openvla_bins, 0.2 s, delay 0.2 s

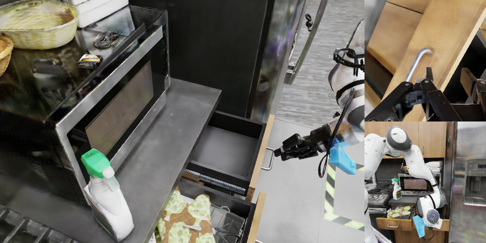R 313 106 917, -71 42 56, -70 -37 -61, 44. Camera 694, 0 -71 -70

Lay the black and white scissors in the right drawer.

103 144 114 143 115 85 155
